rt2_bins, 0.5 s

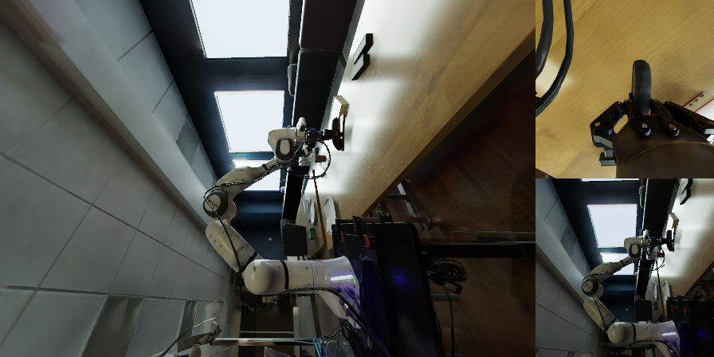R 622 38 93, 0 -1 -100, 25 97 -1, 31. Camera 184 -760 414, 27 96 3, 0 3 -100

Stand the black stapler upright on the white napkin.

0 101 168 127 129 128 108 255
